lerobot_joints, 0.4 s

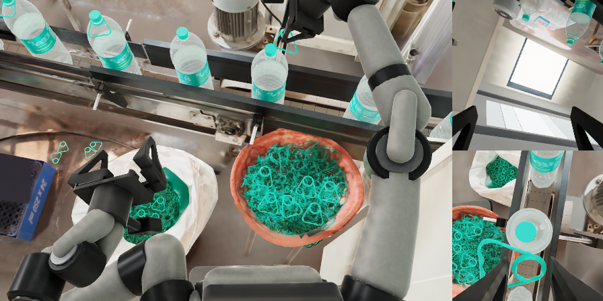R joints -101 18 -75 -39 40 18 -86, 568 -93 402, 5 43 -90, 99 -10 0, 38. L joints 20 70 127 -140 36 -40 -92, 235 212 536, 94 -7 -34, -6 93 -37, 89. Camera -20 50 1138, 38 0 -92, -3 -100 -2
{"right_j1.pos": -101.0, "right_j2.pos": 17.8, "right_j3.pos": -75.4, "right_j4.pos": -39.1, "right_j5.pos": 39.8, "right_j6.pos": 17.9, "right_j7.pos": -85.6, "right_grip.pos": 43, "left_j1.pos": 20.2, "left_j2.pos": 69.6, "left_j3.pos": 126.9, "left_j4.pos": -140.3, "left_j5.pos": 36.4, "left_j6.pos": -40.1, "left_j7.pos": -92.1, "left_grip.pos": 99}

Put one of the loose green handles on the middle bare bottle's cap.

{"right_j1.pos": -100.2, "right_j2.pos": 17.6, "right_j3.pos": -76.0, "right_j4.pos": -40.1, "right_j5.pos": 40.2, "right_j6.pos": 18.1, "right_j7.pos": -84.3, "right_grip.pos": 19, "left_j1.pos": 20.2, "left_j2.pos": 69.6, "left_j3.pos": 126.9, "left_j4.pos": -140.3, "left_j5.pos": 36.4, "left_j6.pos": -40.1, "left_j7.pos": -92.1, "left_grip.pos": 99}
